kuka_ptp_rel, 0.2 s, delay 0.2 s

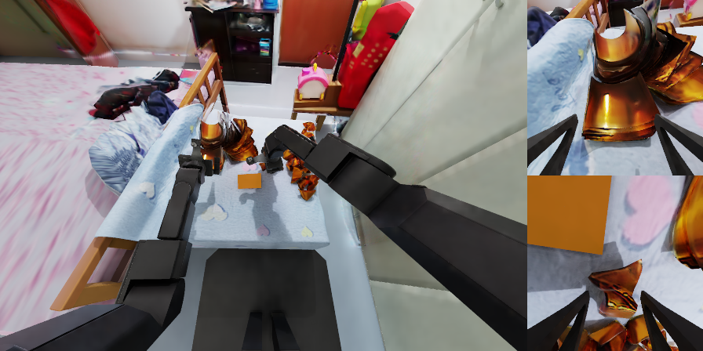R joints -48 0 55 -41 9 61 41, 610 -13 30, 14 4 -99, 96 25 14, 64. L joints 5 -8 -1 85 1 0 -34, 601 265 91, 83 8 -55, 0 -99 -13, 99. Torso joints 136. Base. Camera 219 24 621, 50 -1 -87, 0 -100 1

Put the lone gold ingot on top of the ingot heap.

R: PTP_REL {A1 -0.04, A2 -0.01, A3 0.07, A4 0.03, A5 0.00, A6 -0.17, A7 -0.03}
